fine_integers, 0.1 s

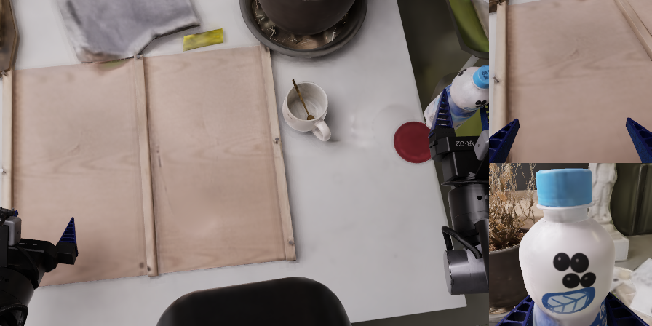R 407 -424 263, 99 -12 -1, -12 -99 0, 56. L 342 318 92, 78 -21 -58, -26 -96 -1, 103. Camera 136 -24 1116, 24 -4 -97, -15 -99 0
40687,-42352,26347,21682,-1229,21534,5620,34246,31839,9232,26731,-3669,13731,10340

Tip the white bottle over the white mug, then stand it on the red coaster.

40915,-42880,24894,21678,-1399,21523,1639,34246,31839,9232,26731,-3669,13731,10340
